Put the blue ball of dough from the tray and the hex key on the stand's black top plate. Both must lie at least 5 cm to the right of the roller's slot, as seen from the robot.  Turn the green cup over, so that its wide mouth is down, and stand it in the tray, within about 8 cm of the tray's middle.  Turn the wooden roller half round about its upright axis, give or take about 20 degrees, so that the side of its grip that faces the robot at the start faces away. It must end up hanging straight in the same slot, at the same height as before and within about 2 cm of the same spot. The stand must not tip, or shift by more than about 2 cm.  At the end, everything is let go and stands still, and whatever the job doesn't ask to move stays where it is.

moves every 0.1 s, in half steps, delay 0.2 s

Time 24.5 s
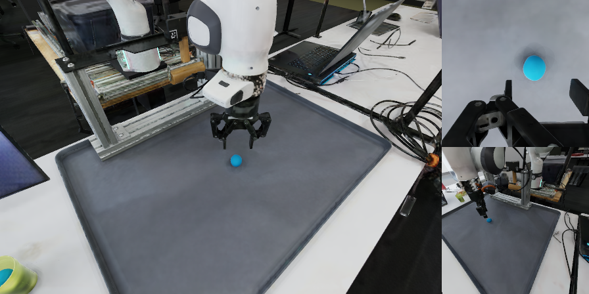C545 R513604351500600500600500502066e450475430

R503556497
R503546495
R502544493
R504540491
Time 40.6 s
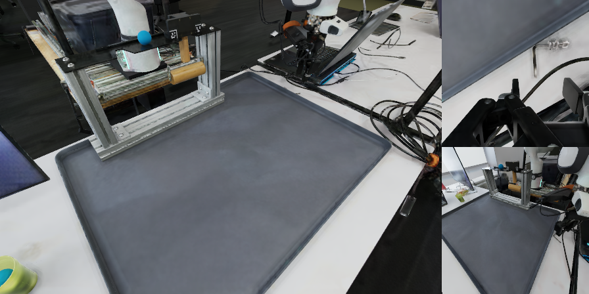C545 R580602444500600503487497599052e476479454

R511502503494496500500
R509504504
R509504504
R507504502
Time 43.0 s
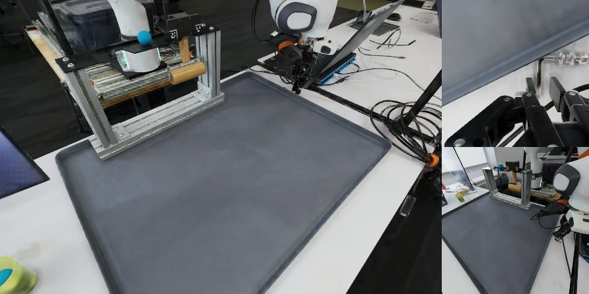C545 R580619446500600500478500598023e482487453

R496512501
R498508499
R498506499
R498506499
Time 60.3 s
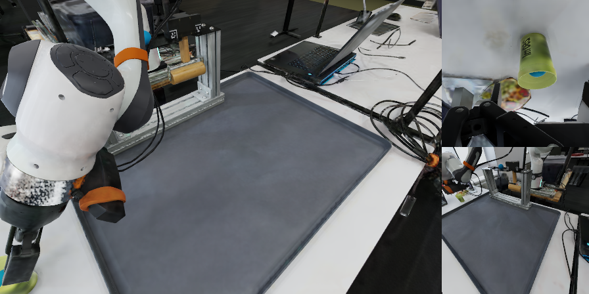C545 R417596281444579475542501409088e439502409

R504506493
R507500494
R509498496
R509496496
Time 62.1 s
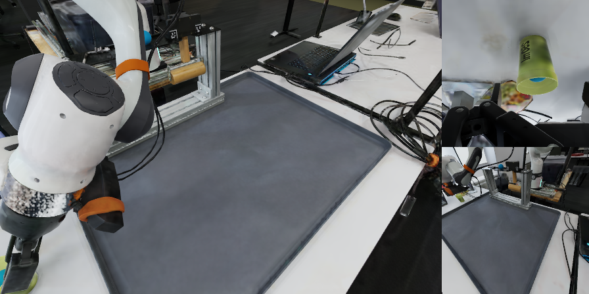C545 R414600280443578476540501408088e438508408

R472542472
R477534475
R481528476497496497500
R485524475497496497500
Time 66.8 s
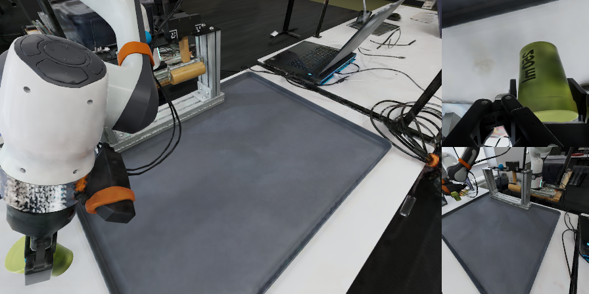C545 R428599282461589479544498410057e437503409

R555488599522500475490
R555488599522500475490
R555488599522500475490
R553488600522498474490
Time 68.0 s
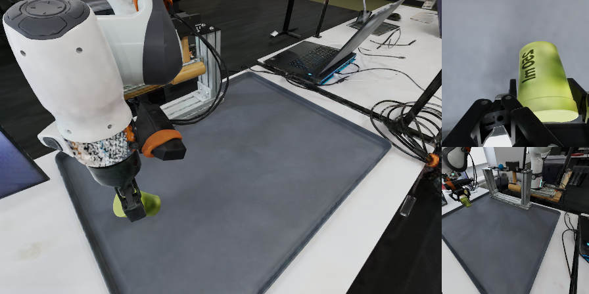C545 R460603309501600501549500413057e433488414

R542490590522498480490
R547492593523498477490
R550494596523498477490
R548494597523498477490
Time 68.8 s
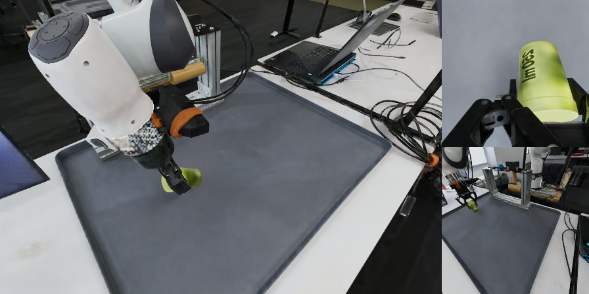C545 R482605327529594518553500415057e430485415

R548494595523496477490
R547496593523496477490
R549500591525496477490
R549502591525496477490
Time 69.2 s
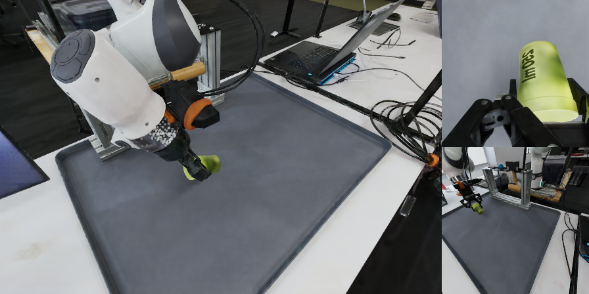C545 R493605338542587526555499416057e428484415

R547506585524496475490
R549514582526496473490
R543520578525496471490
R528518561523496477490
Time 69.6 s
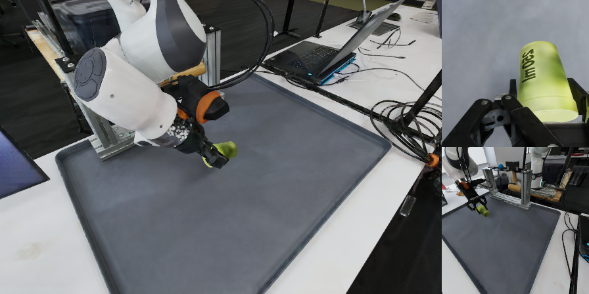C545 R504605348554577535556498417057e427486414

R518526551517498487490
R511530541514498496490
R510530537511498501490
R504522530507500502490
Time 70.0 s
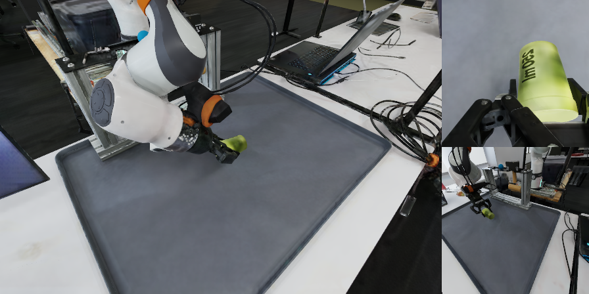C545 R509608354561568540557497418057e426489412

R497524521505500505490
R491526515503500505490
R489530511503502505490
R488534509504502507490
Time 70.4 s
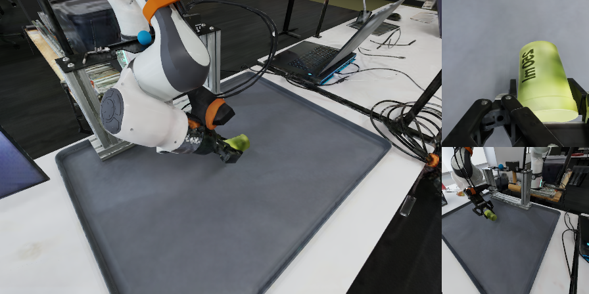C545 R512611357562566542558498419057e426491411

R490536509504502507490
R489536507504502507490
R489532505502500508490
R488526503502500506490
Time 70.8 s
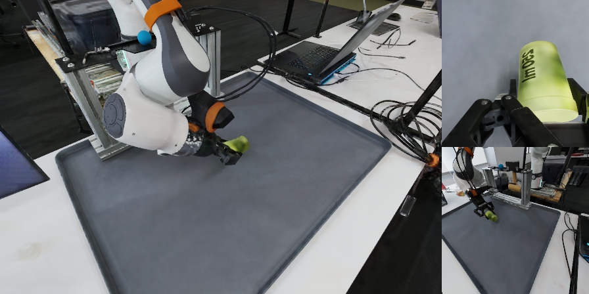C545 R512614358562566542558498418057e426493410

R490520503502500508490
R490516503502502508490
R488514503502502508490
R488514503502502508490
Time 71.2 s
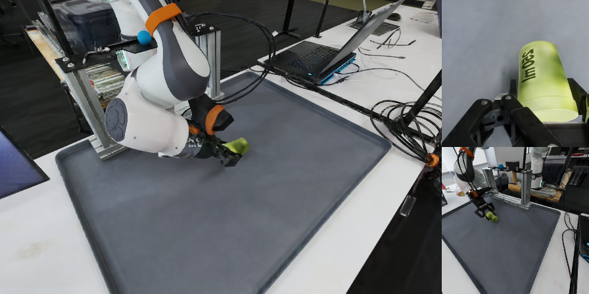C545 R512615358562566542558498419057e426494410

R490512503504502507490
R492508502503502505490
R495504503
R495504503
R493504506
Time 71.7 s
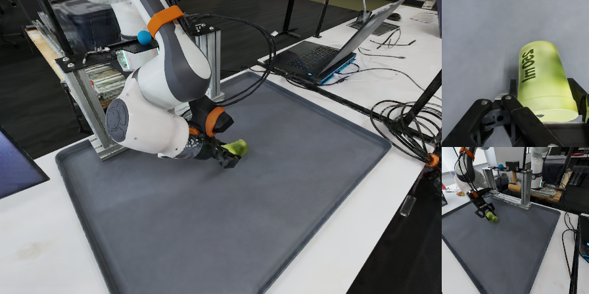C545 R511616358561567542557499418057e427494410

R493504506
R493504506
R493504506501498502525
R493504506501498502525
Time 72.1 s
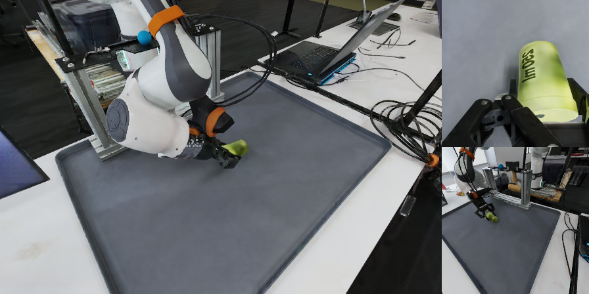C545 R511616358561567542557500418057e427494410

R493504506501498502525
R495502505502498501518
R497498505502498499508
R499498504
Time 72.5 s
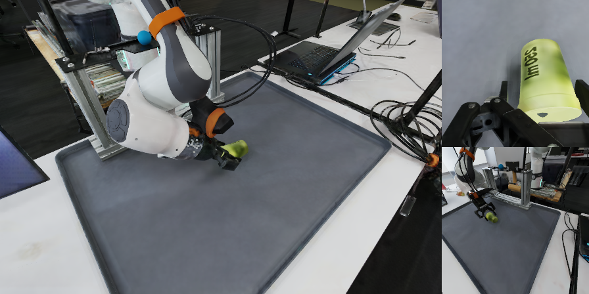C545 R511617358560568542557500418083e427494410

R499496504
R499496504
R499496502
R499498502
hold
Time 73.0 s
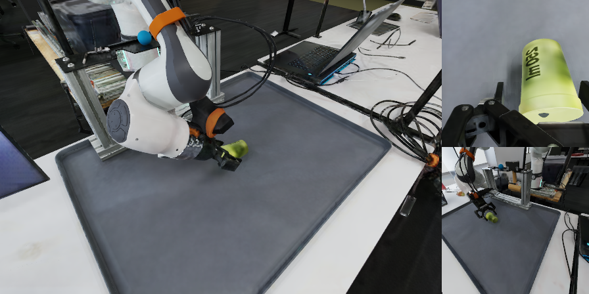C545 R511617358560567543558500418082e428494410

hold
R497500497491500513500
R497500497481500524500
R497500495472502536500
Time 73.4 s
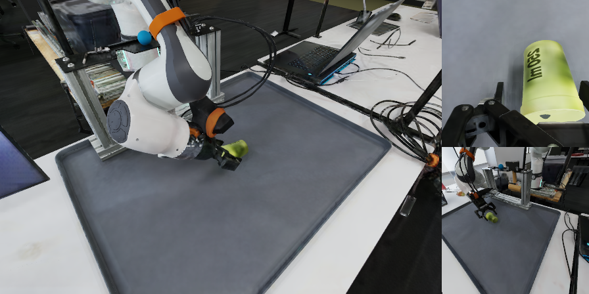C545 R510617359560567543558501419082e429493411

R498498499467502546500
R495494505465502548500
R492492508463502549500
R486492508463502549500
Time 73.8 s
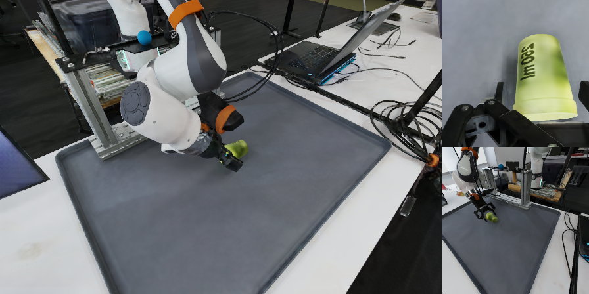C545 R512619357547581535558501419082e435489414

R481492507463502547500
R481492505463502547500
R483492505462502545500
R485490504462502543500
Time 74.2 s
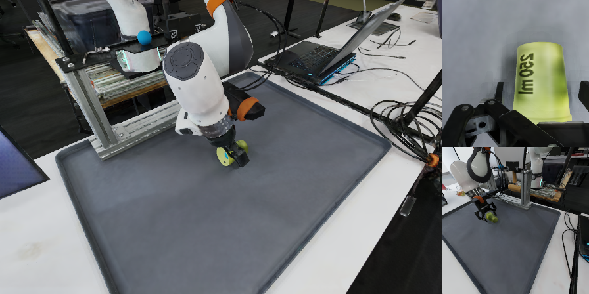C545 R511619357525595521559503419082e446483422

R488490503461502541500
R490488503463502541500
R492488502463500541500
R494488502463500539500
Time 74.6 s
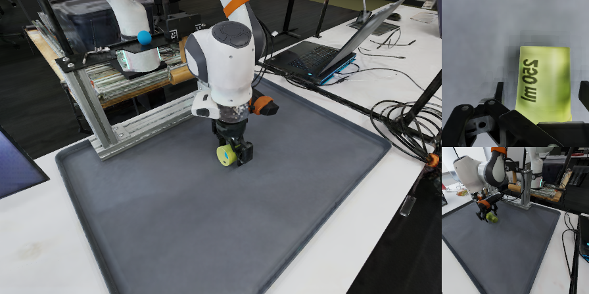C545 R510619356501600504558503418082e457481431

R495490503465500538500
R495496503467500540500
R495502503468498542500
R498504499468498542500
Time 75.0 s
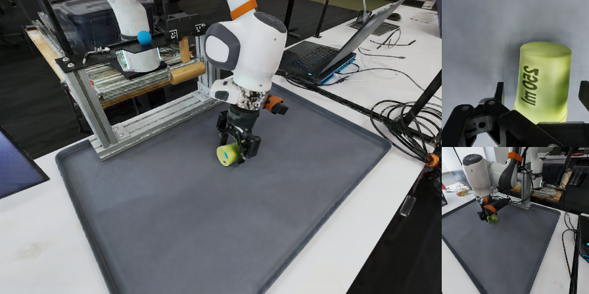C545 R509617356479597487557501418082e468481440

R503506495468498542500
R508506490468498542500
R509506487468498542500
R511506487473496532500
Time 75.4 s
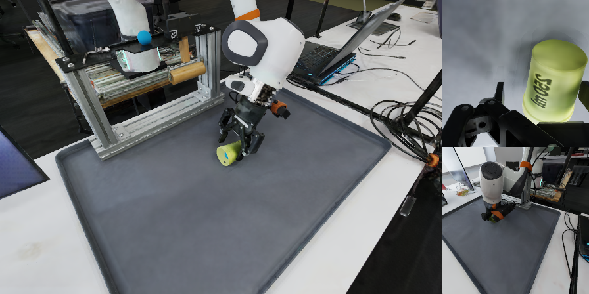C545 R507616358458587472557501418082e477485448

R511508487481496524500
R509508487487496514500
R507506488492498508500
R508504490495498505500
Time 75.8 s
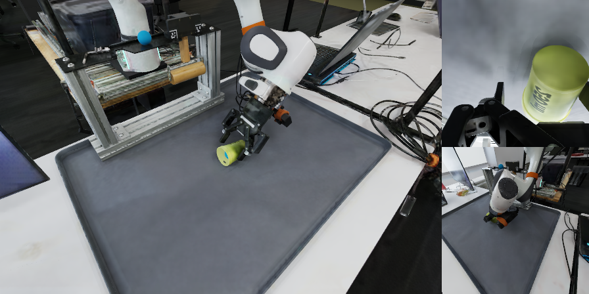C545 R508617357447576463557500418082e484491453

R509504494
R510504497
R510506499
R509506502500496500460
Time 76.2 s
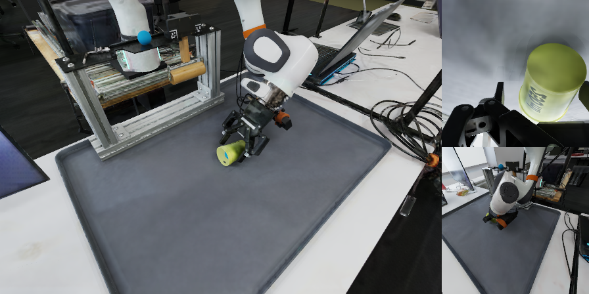C545 R507616356445574462556499417082e485493453

R507504502500496500460
R502502501502498499460
R502502501502498499460
R502502499502500499460
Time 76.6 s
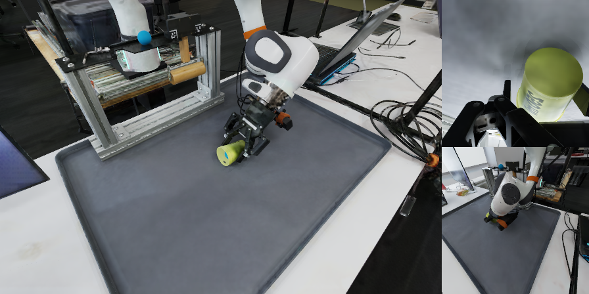C545 R508617356445574461558500418063e485494454

R500502500502500499460
R500502500502500499460
R500502500502500499460
hold
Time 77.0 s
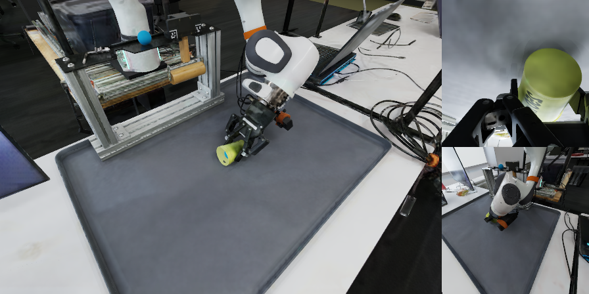C545 R508617356445574461558500418055e485494454

hold
hold
hold
hold
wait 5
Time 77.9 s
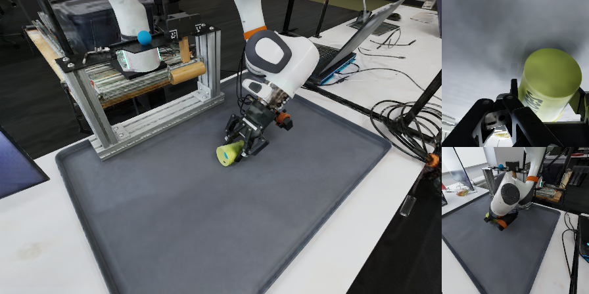C545 R508617356445574461558500418055e485493453

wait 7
R502492506509500487490
R504484507516500475490
R504476509525500462490
R503468512530500455490
R500462516530498451490
R497456521530498451490
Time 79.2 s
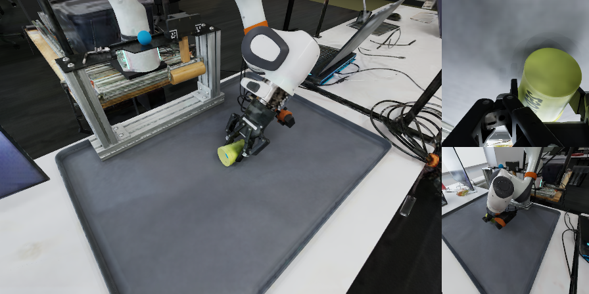C545 R510616355452581468557501418055e482490450

R496452524529498453490
R494448524529498453490
R493458522527498454490
R491470521527498454490
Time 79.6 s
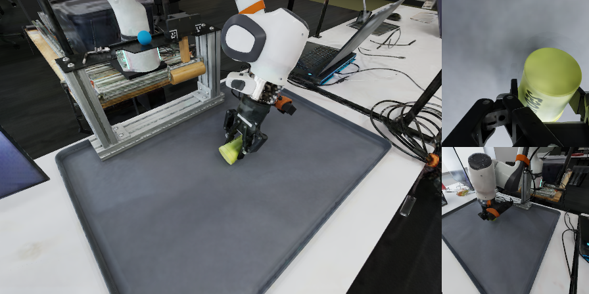C545 R511612356475596485557502418055e470480442

R489480520526500456490
R488486516526500456490
R489488513526500456490
R489488511524500458490
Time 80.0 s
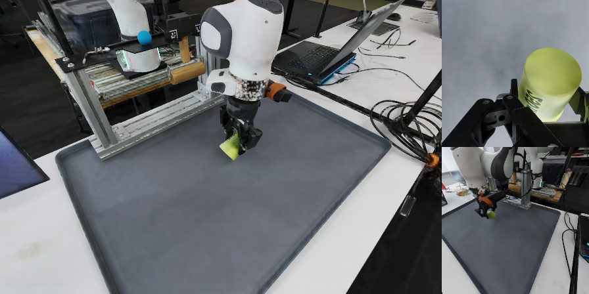C545 R512610357499600502557502418055e459476436

R489490511524500458490
R487490514525500460490
R488492518527500462490
R488496516530500463490
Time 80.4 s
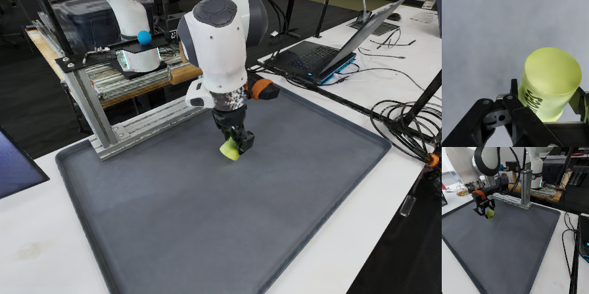C545 R513608357523596516558499418055e449475429

R491506513530500463490
R494516508532500463490
R497526505531500461490
R501534502532500463490
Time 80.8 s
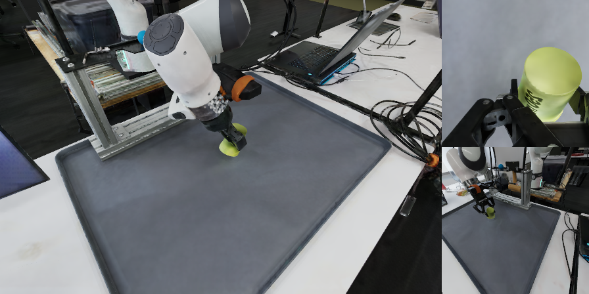C545 R512606359543585529558499419055e441478424

R500532500522502474490
R501532498521502476490
R502530501522500475490
R503524503522500480490
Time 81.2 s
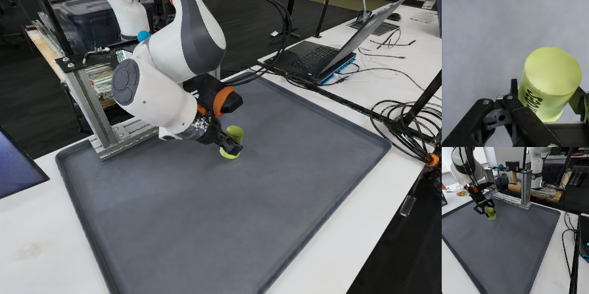C545 R512609359558572539558498418055e434484417

R498530501515500488490
R496534501511500493490
R497530505508500498490
R496524507507500502490
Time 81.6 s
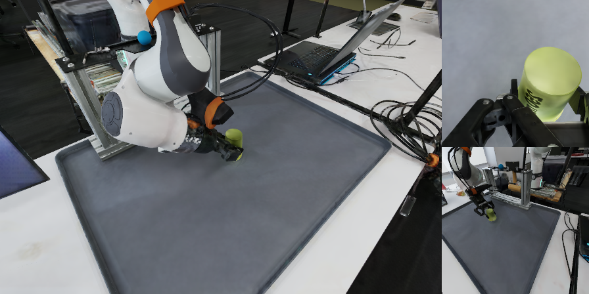C545 R513611359565562544558498418055e431490413

R494518508507500504490
R492516508505500505490
R490516509505500505490
R490516509506500507490
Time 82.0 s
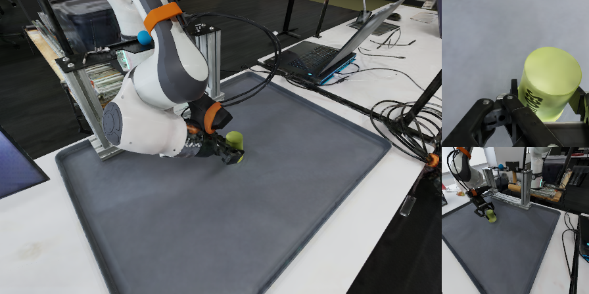C545 R513612358566561545558497419055e431493411

R490516509506500507490
R491514504503502505490
R494510502502502506490
R498504501
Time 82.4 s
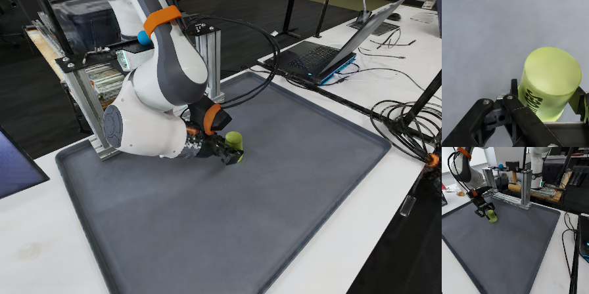C545 R512613359565560546558499418055e431493411

hold
hold
hold
R497502503
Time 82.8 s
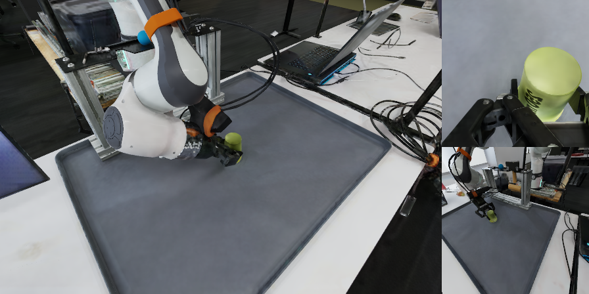C545 R513614359565561546557500418055e432493411

R495502503
R495502503
R495502503501500502533
R495502503501500502533
R495502503501500502533
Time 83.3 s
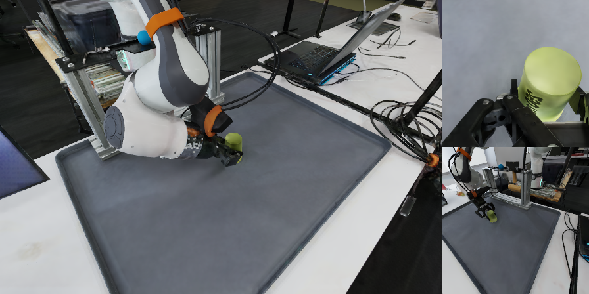C545 R513614359565561546557500418055e432494411

R497498503500500500525
R501496504500498500515
R501496502500498500506
R501496502
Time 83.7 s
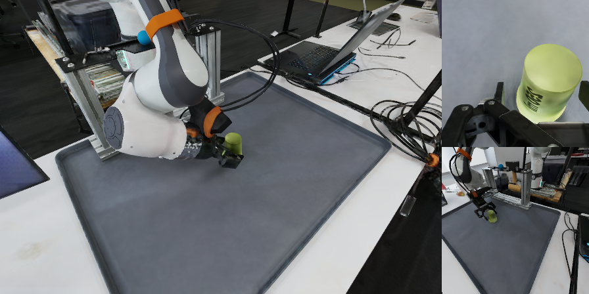C545 R512614359564561546557501418088e432494411

R501496502
R501496502
R501496502
R501496502
R501496502
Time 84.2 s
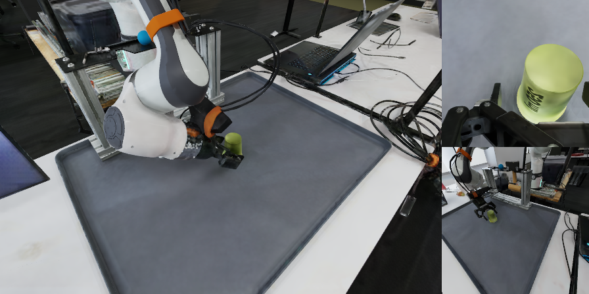C545 R512614360564562546558501418088e432493411

hold
R487474491
R473450482
R454416469
R439392458
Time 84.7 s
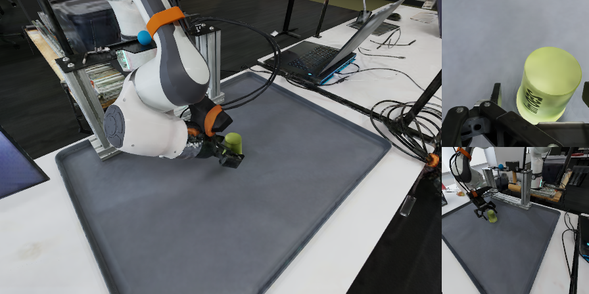C545 R512612359564562546558501419088e431491412

R437394457
R444406461
R465442476
R484474486
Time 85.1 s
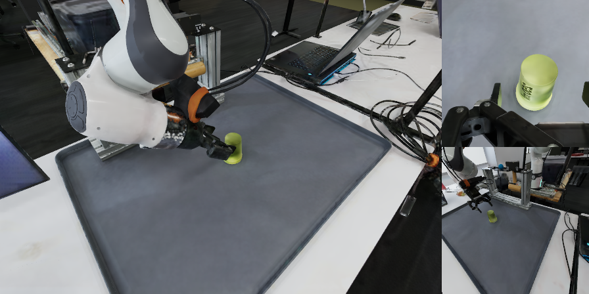C545 R504598354564562546558501418088e428486414

R497498495
R501508498
R503508495
R503508495
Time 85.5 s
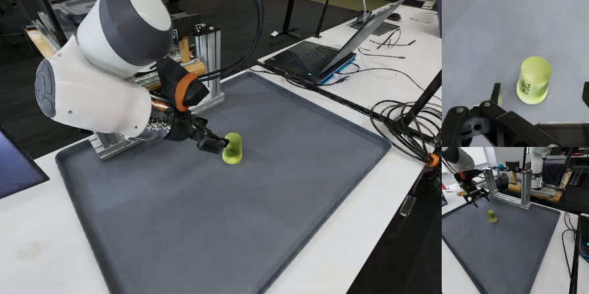C545 R501592352564562546558501418088e426483416

R503508495
R503508495
R502506493
R502504493
R502500491
R502498493
R503498495
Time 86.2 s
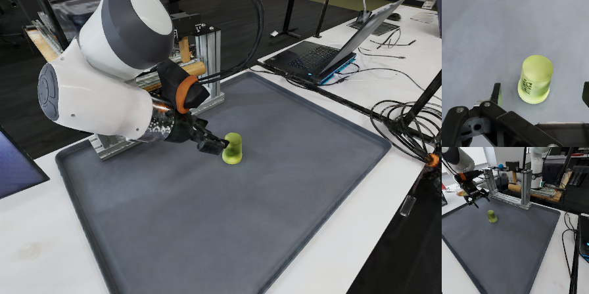C545 R501593352564562546558502418088e426483416

hold
hold
hold
hold
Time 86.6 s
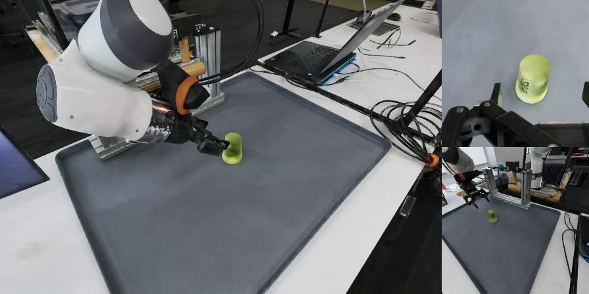C545 R501593351564562546558501419088e426484415

hold
hold
hold
hold
